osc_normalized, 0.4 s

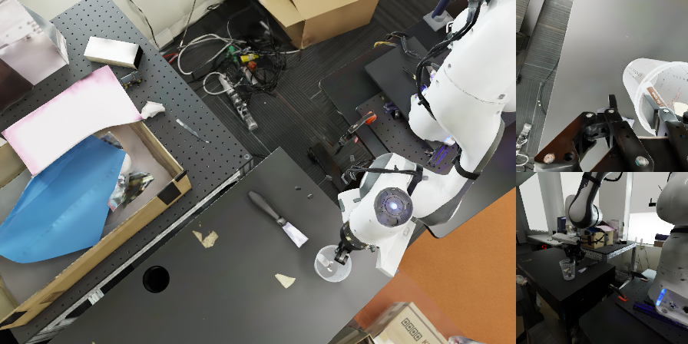R 459 147 111, 10 5 -99, 90 43 11, 35. Camera 702 112 1131, -16 -23 -96, -83 55 0

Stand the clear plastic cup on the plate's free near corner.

[0.000, -0.002, 0.007, -0.006, -0.002, 0.000, 1.00]
